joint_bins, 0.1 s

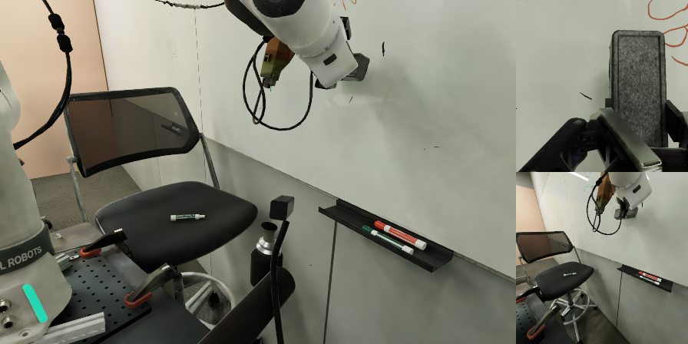R joints -17 -5 -11 -128 102 137 -25, 628 -205 382, 92 27 -28, 30 -5 95, 50. Camera -7 -585 395, 66 67 -35, 71 -70 0

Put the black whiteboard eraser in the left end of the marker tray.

128 130 128 129 124 129 132 26
